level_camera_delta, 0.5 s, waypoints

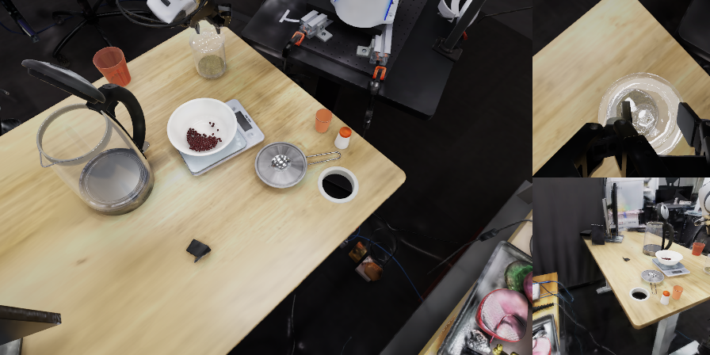R -144 585 705, 2 90 43, 100 -1 -2, 47. Camera 715, 0 89 45, 100 0 0

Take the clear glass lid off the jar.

R494509500499499502499
